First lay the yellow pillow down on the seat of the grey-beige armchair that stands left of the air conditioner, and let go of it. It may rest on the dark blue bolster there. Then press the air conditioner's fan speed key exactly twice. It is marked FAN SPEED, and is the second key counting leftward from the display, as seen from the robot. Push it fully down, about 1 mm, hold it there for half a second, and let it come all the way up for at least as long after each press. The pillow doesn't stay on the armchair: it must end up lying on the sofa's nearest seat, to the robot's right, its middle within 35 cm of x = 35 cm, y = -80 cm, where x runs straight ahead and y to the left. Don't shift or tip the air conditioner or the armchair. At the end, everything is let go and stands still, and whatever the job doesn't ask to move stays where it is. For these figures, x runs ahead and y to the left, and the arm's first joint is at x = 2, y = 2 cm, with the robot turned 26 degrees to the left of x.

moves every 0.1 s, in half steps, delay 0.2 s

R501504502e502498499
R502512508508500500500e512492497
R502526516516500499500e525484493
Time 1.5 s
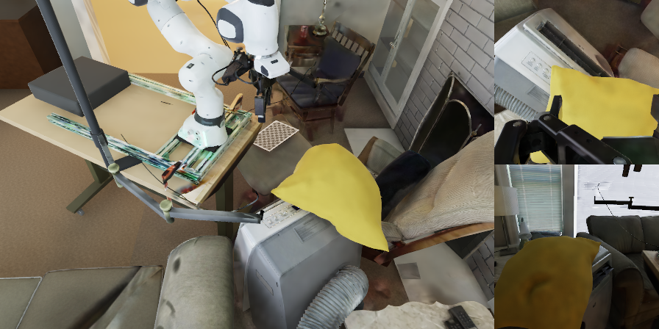C546 R513650450506600499522500598084e422574532

R505542526527502501500e542474488
R505558532537502500500e561462481
R504570536548504499500e580454473
R505578540555506495500e595450463
R510580543560510491500e609448451
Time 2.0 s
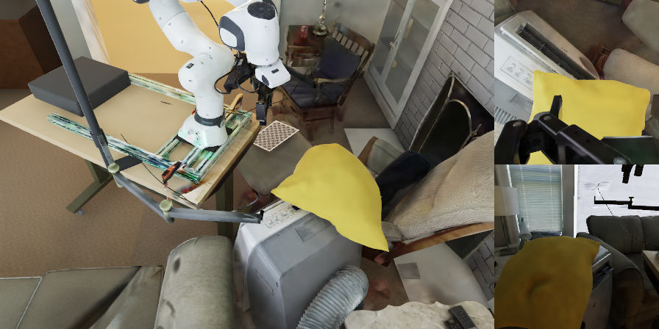C546 R515656455508599511523487596084e427571530

R516580543565514486500e617450438
R524578539567518481500e624454423
R530576531566524475500e628460408
R534574517564532469500e628470393
R538572504561538466500e626480381
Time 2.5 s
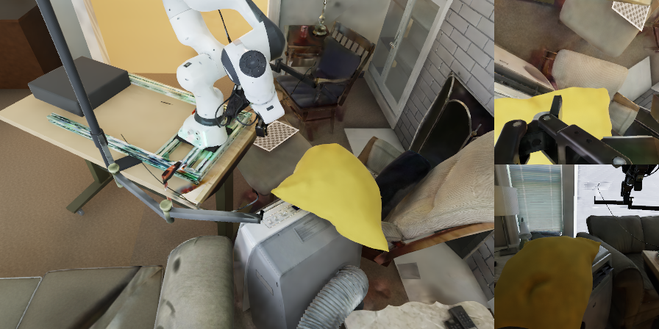C546 R519670465519587546528450582084e443564522

R540572487556546463500e619494369
R539572468549552461500e612506360
R532576451543558461500e600520355
R523580435535564461500e589532350
R513584421526566466500e574544350
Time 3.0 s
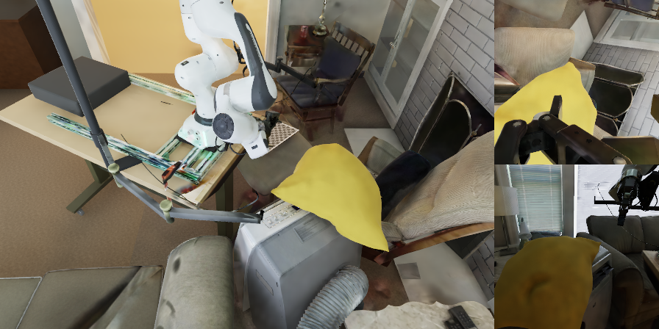C546 R527684466552559562533419549084e463561503

R503590414518568470500e561554354
R487592410512568476500e548560360
R474592410507566479500e534564370
R461590413504562484500e524568379
R455586421499556490500e513566392
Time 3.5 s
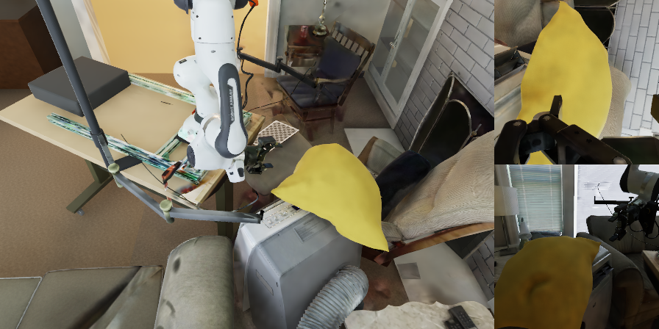C546 R528700453584539538533408522084e475567480

R453580430498550492500e507562407
R456568442496540495500e503556422
R464552452495532497500e499546438
R473534464495522497500e498534457
R486516473495512495500e499522473
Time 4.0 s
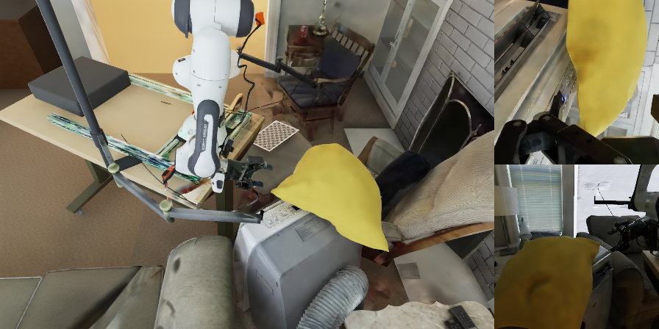C546 R520715442593536508536407509084e477577464

R494504479496506495500
R497498482496504495500
R498496484496504495500
R496496487496504495500
R496496487496504495500
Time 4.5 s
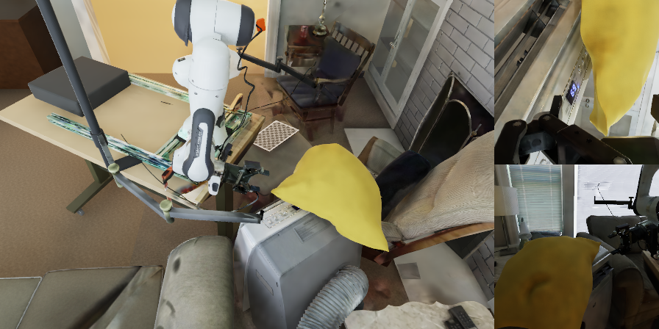C546 R518719439593537502536407507084e478580460

R495498489
R496500493
hold
hold
hold
